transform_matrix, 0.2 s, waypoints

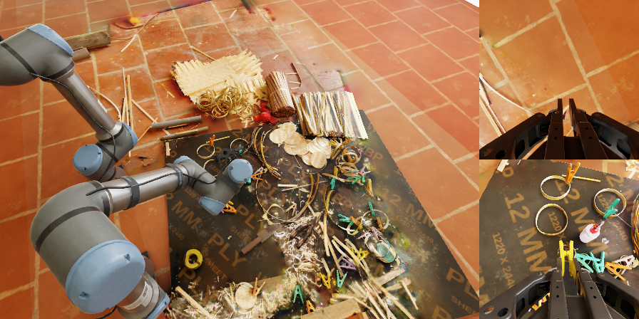R 489 -49 111, 3 44 -90, 100 -2 3, 18. L -183 812 278, 0 0 -100, -86 50 0, 12. Camera 311 -507 1051, 23 47 -85, 89 -45 0
right matrix: 0.002 0.999 0.033 0.489 0.897 -0.016 0.441 -0.049 0.441 0.029 -0.897 0.111; gripper: 0.018
left matrix: -0.504 -0.864 -0.004 -0.183 -0.864 0.504 -0.001 0.812 0.003 0.003 -1.000 0.278; gripper: 0.012

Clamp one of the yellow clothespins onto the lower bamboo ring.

right matrix: -0.034 0.998 0.043 0.492 0.989 0.028 0.143 -0.010 0.141 0.047 -0.989 0.175; gripper: 0.000
left matrix: -0.512 -0.859 -0.002 -0.183 -0.859 0.512 0.001 0.813 0.000 0.002 -1.000 0.278; gripper: 0.011
